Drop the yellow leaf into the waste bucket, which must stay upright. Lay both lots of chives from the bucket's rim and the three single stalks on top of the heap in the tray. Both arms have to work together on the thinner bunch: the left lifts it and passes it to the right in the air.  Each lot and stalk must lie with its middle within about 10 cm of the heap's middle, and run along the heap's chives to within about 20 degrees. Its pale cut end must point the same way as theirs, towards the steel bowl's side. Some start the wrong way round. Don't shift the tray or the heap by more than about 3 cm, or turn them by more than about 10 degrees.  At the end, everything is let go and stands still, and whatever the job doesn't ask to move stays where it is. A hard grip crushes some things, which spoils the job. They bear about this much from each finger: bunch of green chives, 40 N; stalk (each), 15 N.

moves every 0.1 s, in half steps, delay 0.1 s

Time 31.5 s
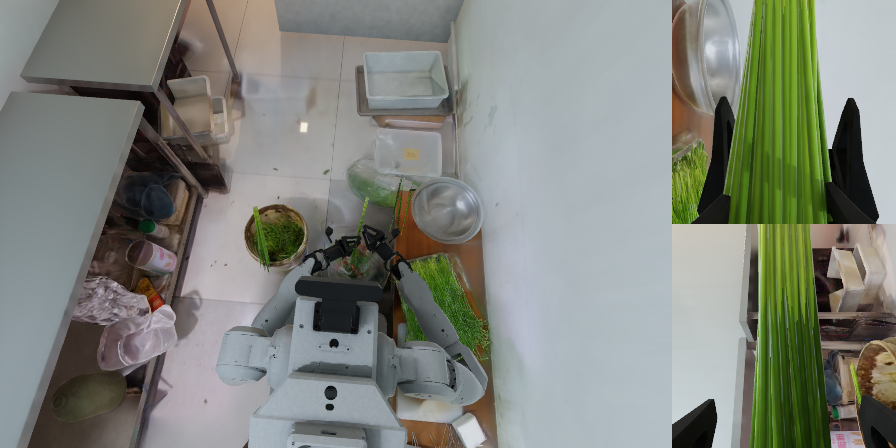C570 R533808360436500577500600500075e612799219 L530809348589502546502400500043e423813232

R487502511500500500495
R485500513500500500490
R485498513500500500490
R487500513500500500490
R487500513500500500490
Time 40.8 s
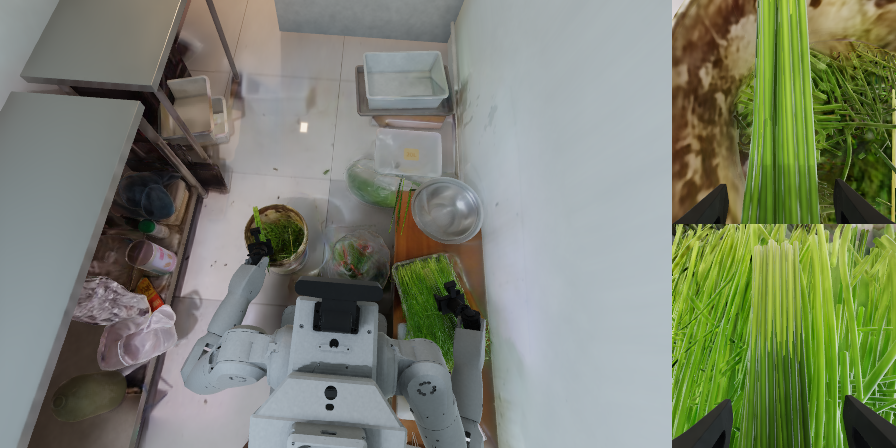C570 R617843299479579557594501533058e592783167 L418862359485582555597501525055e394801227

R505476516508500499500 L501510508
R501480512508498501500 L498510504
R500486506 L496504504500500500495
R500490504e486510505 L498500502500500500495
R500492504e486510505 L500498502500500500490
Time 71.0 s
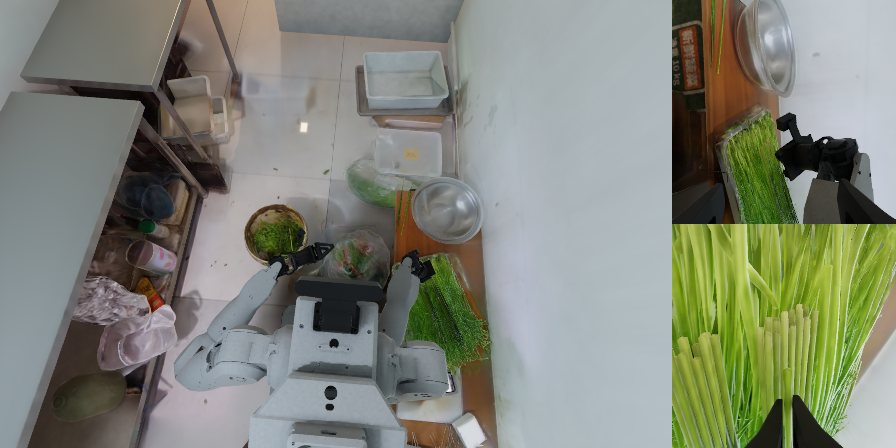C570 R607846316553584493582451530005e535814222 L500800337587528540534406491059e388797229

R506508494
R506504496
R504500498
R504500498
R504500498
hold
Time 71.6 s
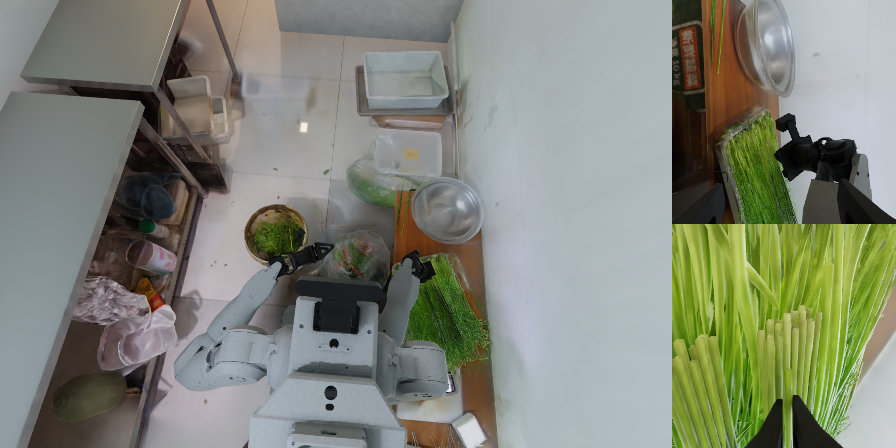C570 R608847316554584492582451530005e536814221 L500800337587528540534406491059e388797229

hold
hold
hold
R500500500500502500514
R500498500500502500514
R500498502500500500508e481498509
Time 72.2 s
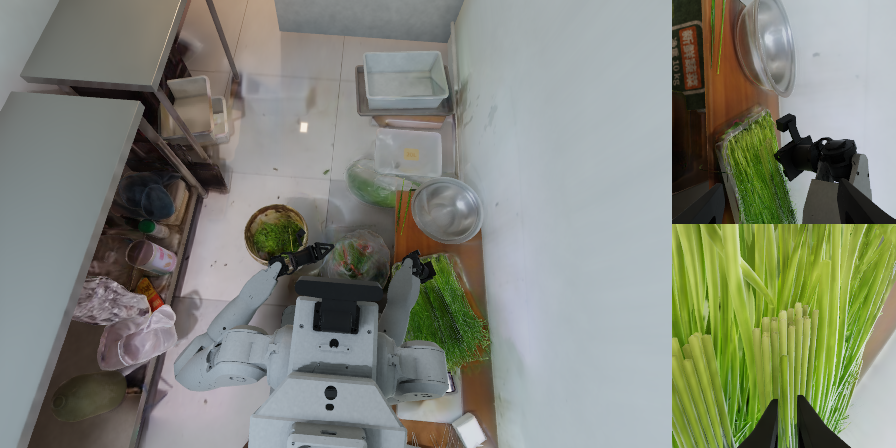C570 R609847315554584492582451529017e536814221 L500800337587528540534406491059e388797229

R500496502e480498507
R496486502502486506500
R494474506503468512500
R497464508503462514500e526500470
R514466497501464510500e534500470
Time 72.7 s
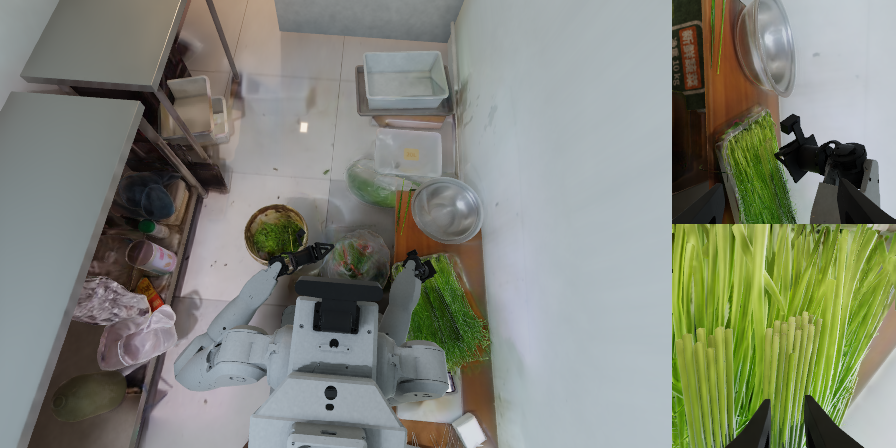C570 R607843317547588502579457543018e539814218 L500800337587528540534406491059e388797229

R504470506503464510500
R491476515501460512500
R495482514499462512500
R491486519499464512500e573500483
R487490521499464512500e573500489
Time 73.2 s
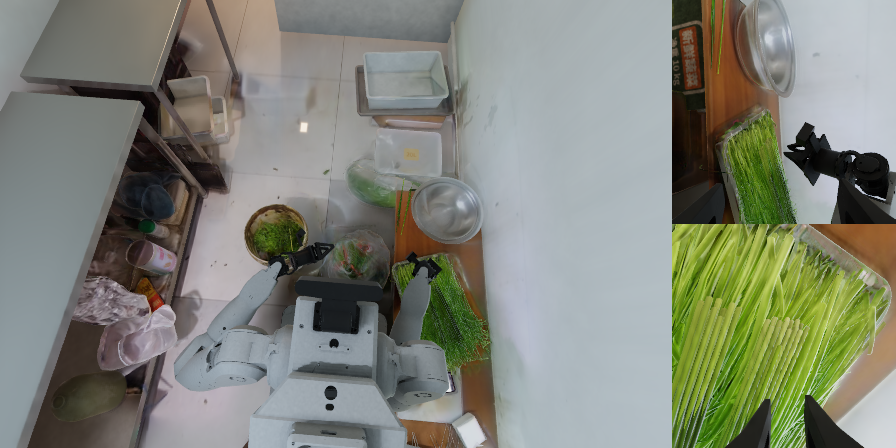C570 R605838320532593517567465566018e550814213 L500800337587528540534406491059e388797229

R493492520497462510500
R488496525495462512500
R484496529495462512500
R484498531495464512500
R484494535497464510500
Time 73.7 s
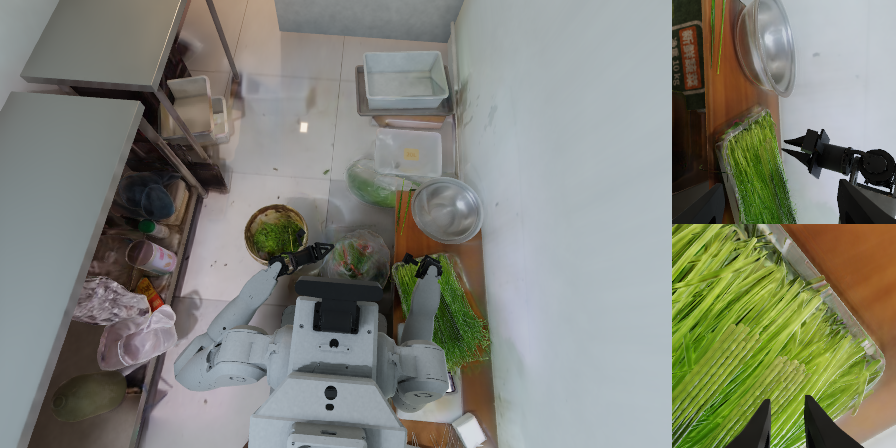C570 R600838325513597520544476587018e565814214 L500800337587528540534406491059e388797229

R484496535495462510500e570496527
R482498533493462513500e580492529
R490498533491462509500
R490496537492462507500
R485498541492462507500e587482542
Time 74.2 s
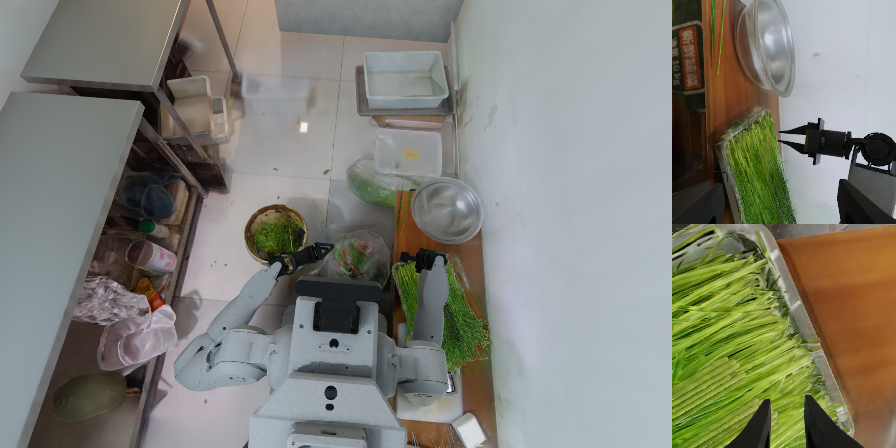C570 R596839332496599514514486598018e581812221 L500800337587528540534406491059e388797229

R483500539492462505500e601474541
R493502539490458501500e609468547
R499502542490456499500e600466557
R499500548494458496500
R499498548496460494500
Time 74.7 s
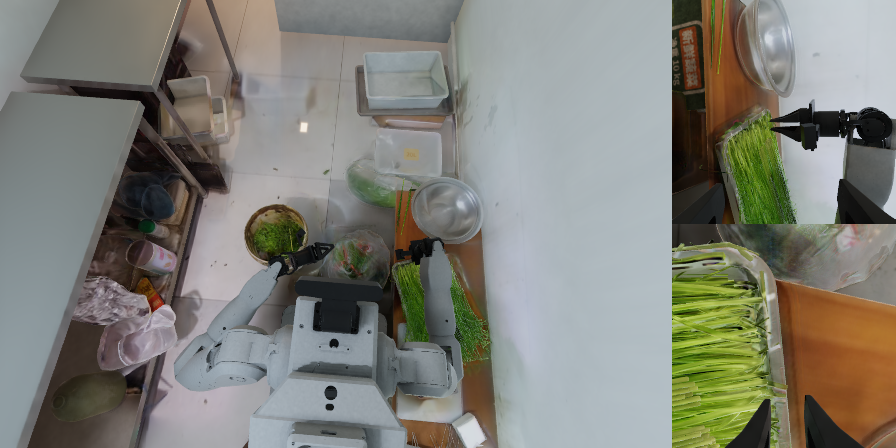C570 R590841340489599503479495598018e600807232 L500800337587528540534406491059e388797229

R495502546497462492500e574460559
R487506547498460494500e582452561
R497508546499456488500e582448561
R518504553503458484500
R512498559509462487500
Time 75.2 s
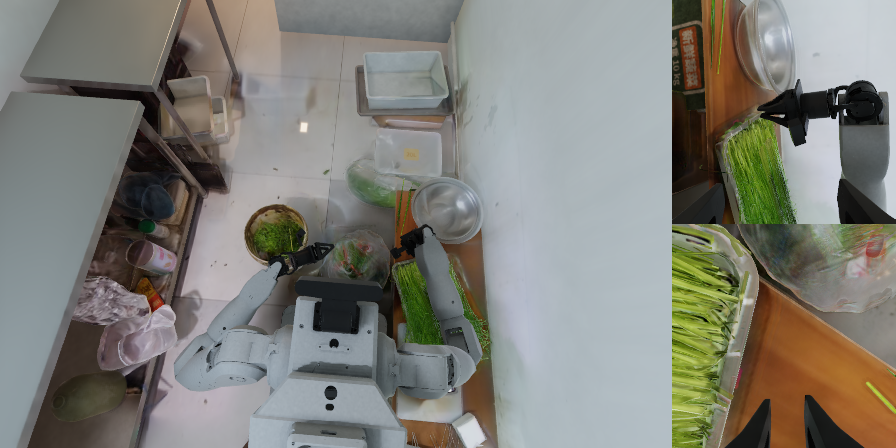C570 R587845349496600497445500584018e613799245 L500800337587528540534406491059e388797229

R502504554509464489500e541464549
R489514545509462489500e543460545
R501510544511462487500
R522502557515466485500
R502506554515464489500
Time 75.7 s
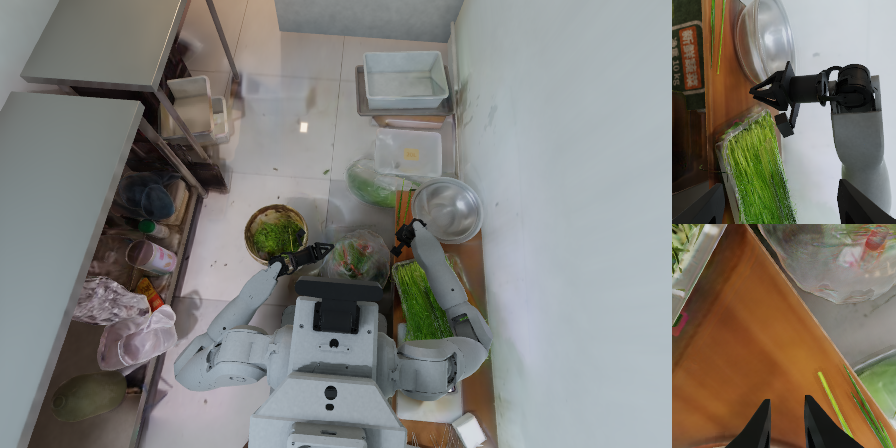C570 R586848360505600507421500562018e620793254 L500800337587528540534406491059e388797229

R491516547513462491500e516480527
R495518544514464493500e522476529
R509524547513464491500
R518522557516468493500
R509514538510480495500
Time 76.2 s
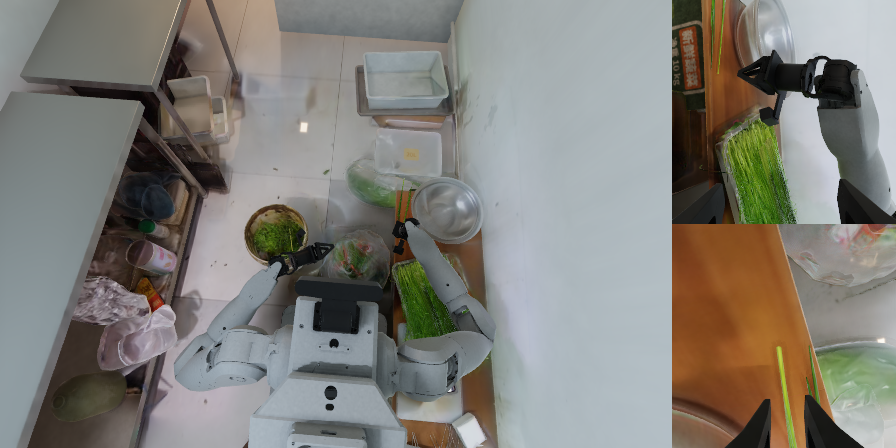C570 R584855372506597522405498533018e623789260 L500800337587528540534406491059e388797229

R505522518504492498500e518478523
R503526516e518476525
R515522519502496498500
R518506525
R509508517
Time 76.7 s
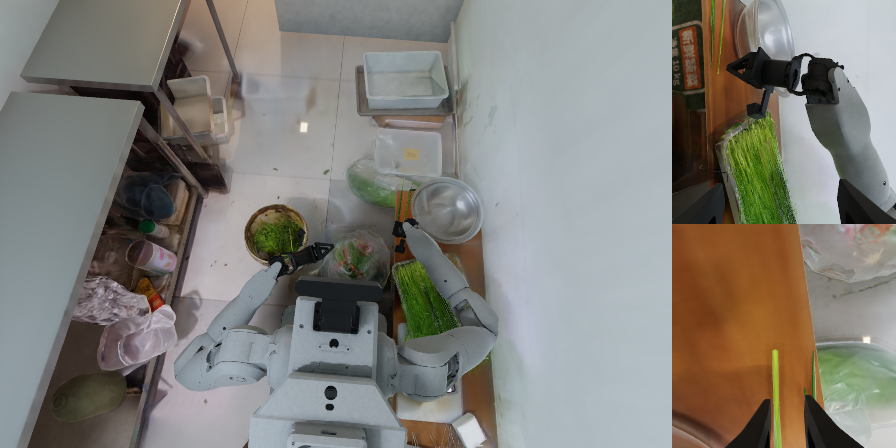C570 R586861375506597524404499528018e624786264 L500800337587528540534406491059e388797229

R503512512e507486518
R501514508e511482519
R501504514
R509498519504498500500
R509502515
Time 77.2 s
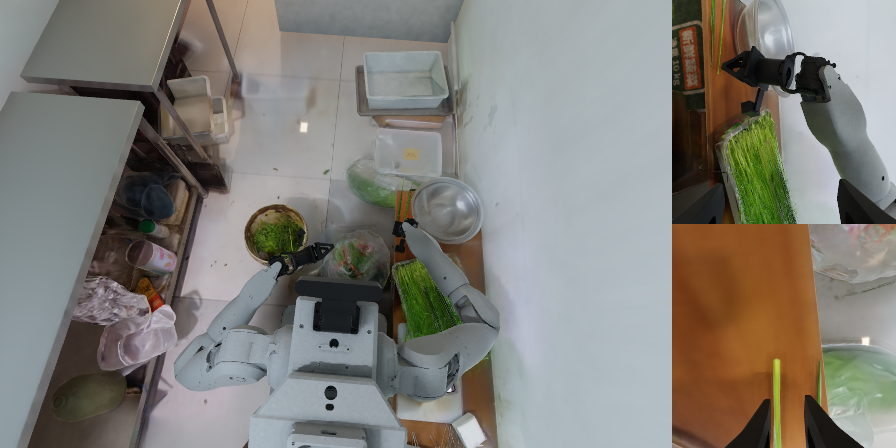C570 R586865376506597524404499527018e625784266 L500800337587528540534406491059e388797229

R503502508
R500498506e505492508
R496496504e505492508
R499494508
R500494506
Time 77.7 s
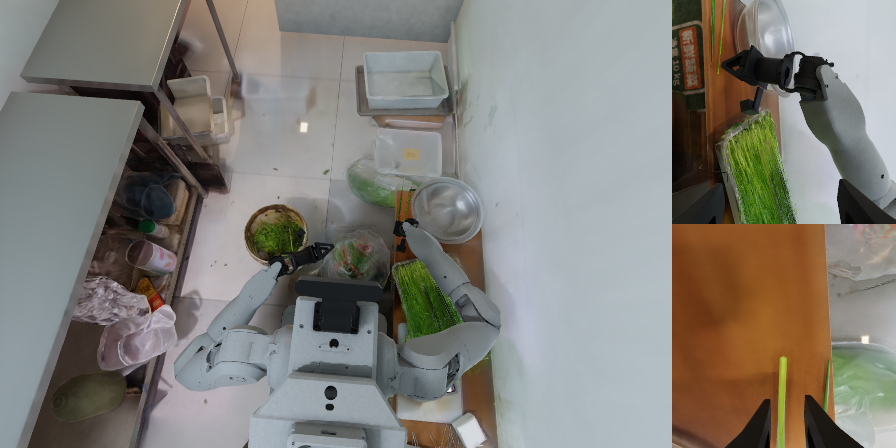C570 R587866376506597524404500526018e626784267 L500800337587528540534406491059e388797229

R498494506
R498498504
R498498504
hold
hold
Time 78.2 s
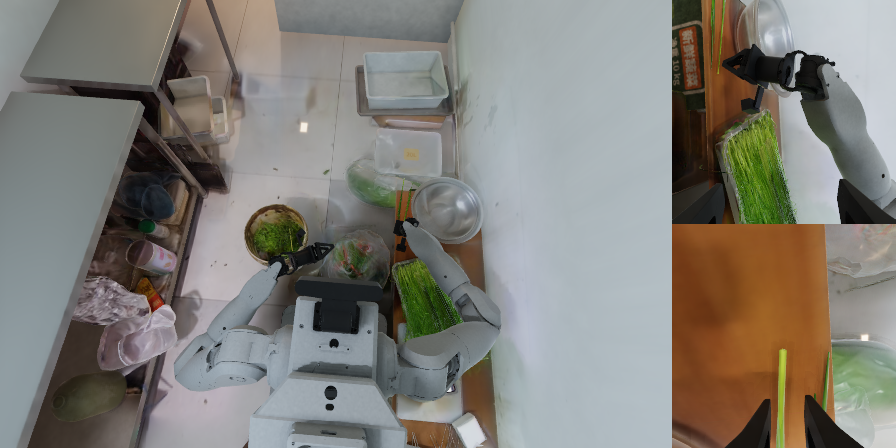C570 R587866376506597524404499526018e626783267 L500800337587528540534406491059e388797229

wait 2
R504512500500502500500
R508520497500506500500
R508522497
R504520496
R500518498500502500500e502496506
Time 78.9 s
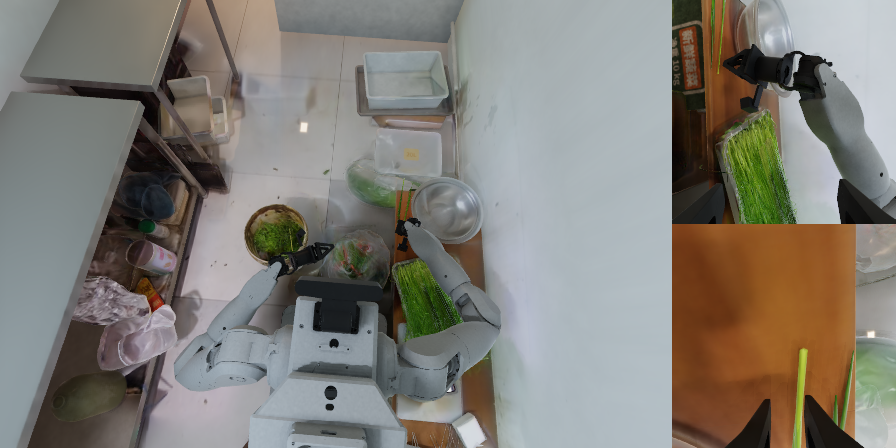C570 R590868377507597525404500529018e626783268 L500800337587528540534406491059e388797229

R498514496e503494508
R500514496
R500510500
R500510500
R502514498
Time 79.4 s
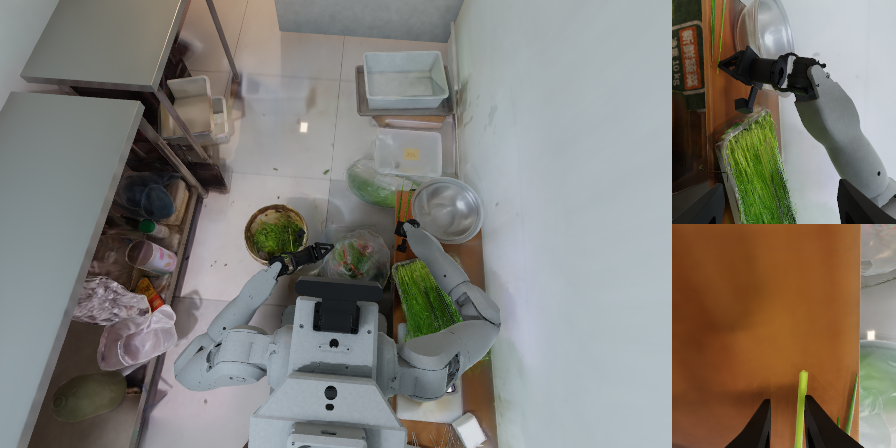C570 R589871377507597525405499530018e626783268 L500800337587528540534406491059e388797229

R504512496
R504512496
R500508496
R500506496
R500508494
R500508494
R500506496
R500506496
R500506496
R500506496
R500504498
R500504496
R500504496
R500506496
R500506496
R502504496
R500504496500500500489
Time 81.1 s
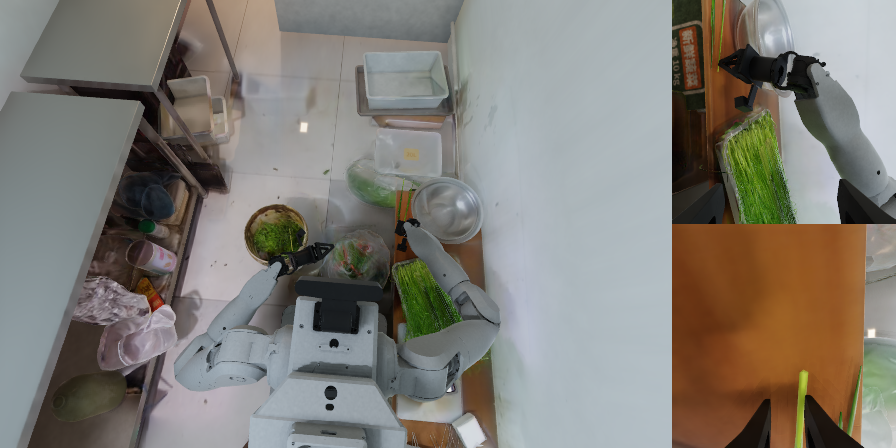C570 R590871378507596525405499530018e625783269 L500800337587528540534406491059e388797229

R502504496500500498489
R504506496
R506504494498500498505
R502504494
R504504494
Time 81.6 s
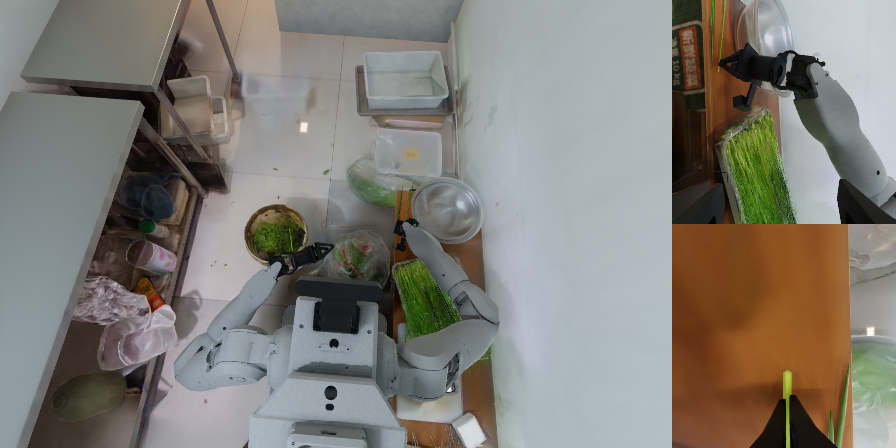C570 R589870378507596526405499530002e625783269 L500800337587528540534406491059e388797229

R502506494
R500504496
R500504496
R502504496
R502504496
R500504496
R502504496
R502504496
R502504496
R500504496
R502504496
R502504496
R502504496
R500490494504500498516
R499476492508500493516
R491482491512500493509
R494488498513500491500
R494496504510500495500
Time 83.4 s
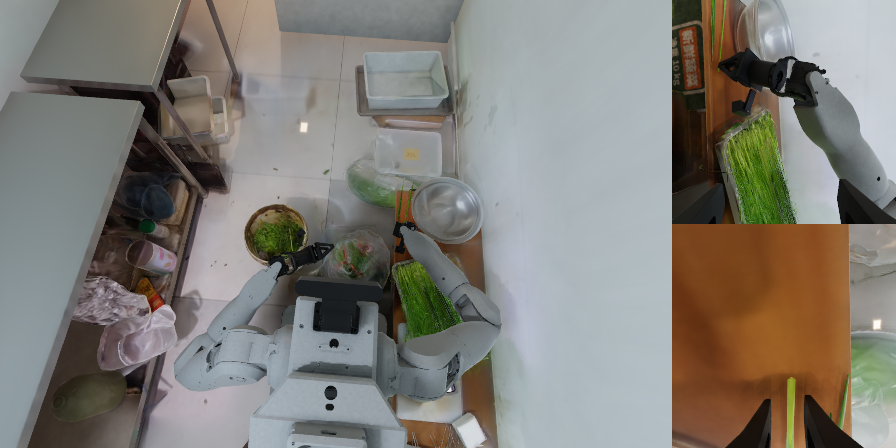C570 R589870376514594531405504531017e626783267 L500800337587528540534406491059e388797229

R494502504
R495500508
R497498512
R501502510
R503506510
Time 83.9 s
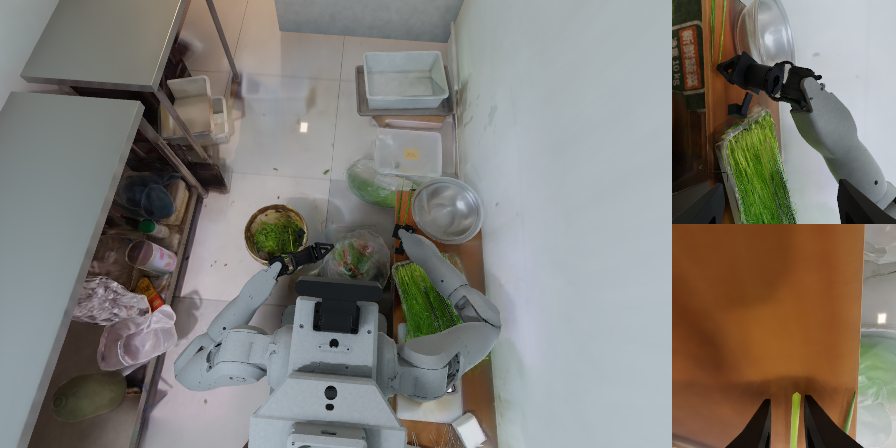C570 R589871375514594532405504530017e626784266 L500800337587528540534406491059e388797229

R505504508502500500489
R500500500500500500489
R500500500
R506502500
hold
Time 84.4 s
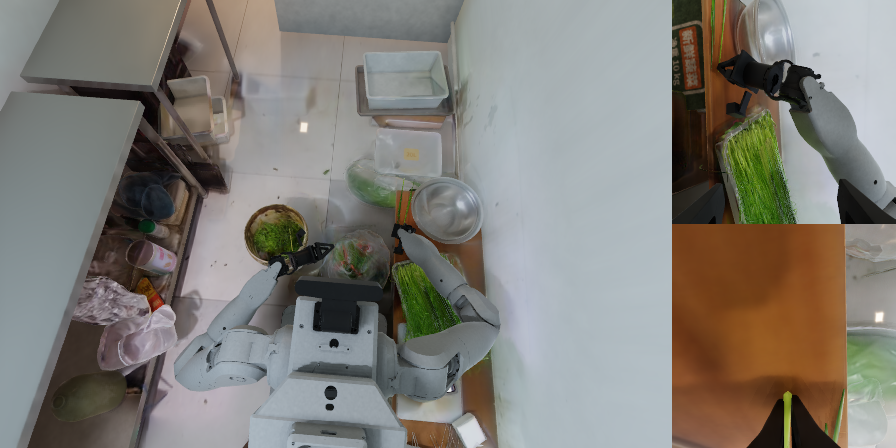C570 R588871376514593533405504530004e626784266 L500800337587528540534406491059e388797229

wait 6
R498486498
R494470496
R486454497
R480444501
R478424503
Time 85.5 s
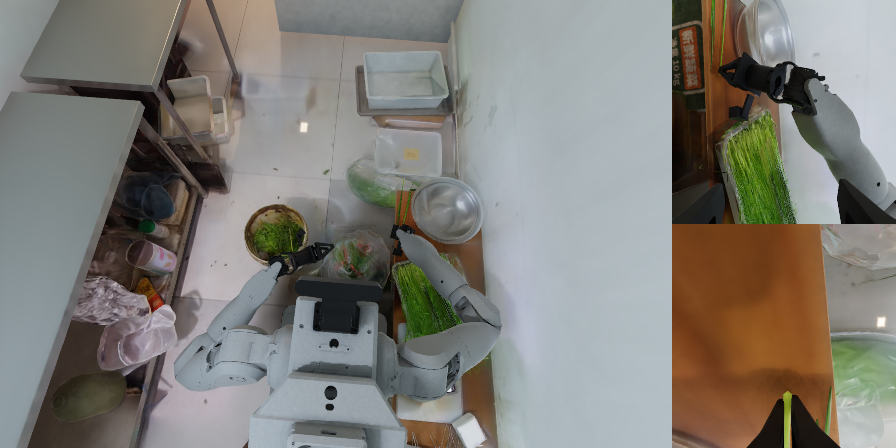C570 R585867373515594531405505529004e627783265 L500800337587528540534406491059e388797229

R472408502
R478434505504498504500
R491468509504498504500
R501486510
R501488508
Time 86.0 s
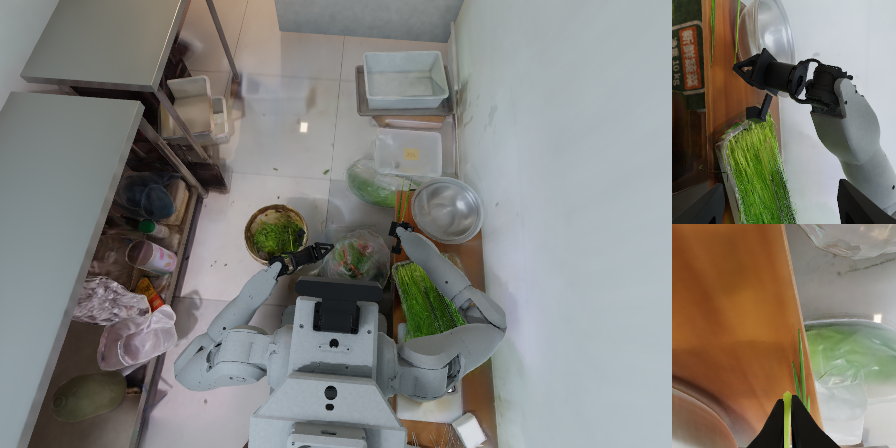C570 R582856373514594532404504529004e629781265 L500800337587528540534406491059e388797229

R499488508
R499486508
R498490506
R498494504
R498496504
R498496502
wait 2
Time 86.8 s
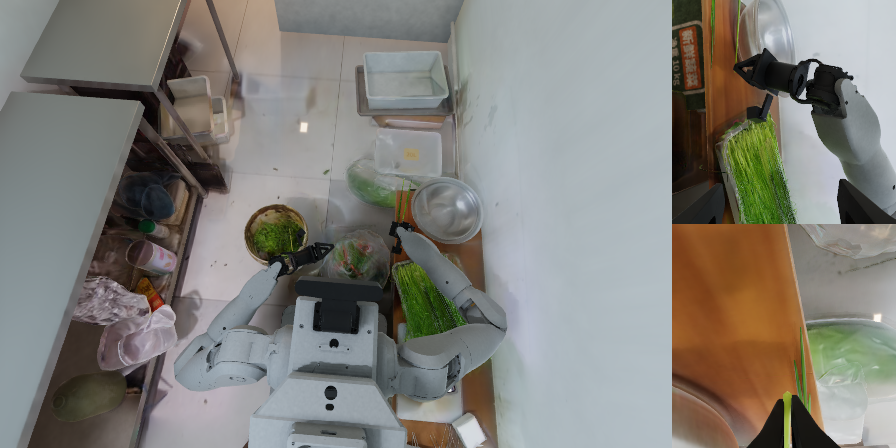C570 R582856373514594532404504529004e630781265 L500800337587528540534406491059e388797229

hold
hold
R500474496
R499448492
R503434490502510504500
R507436487505520508500
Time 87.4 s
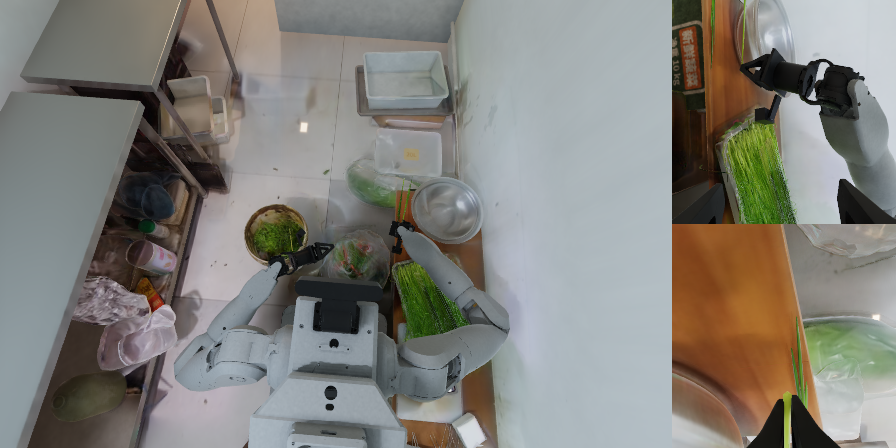C570 R581847372513594532405502532004e631779263 L500800337587528540534406491059e388797229

R507458487505530510500
R507484482503534512500
R505500480505534512500
R501502480505534512500
R501502482507534512500
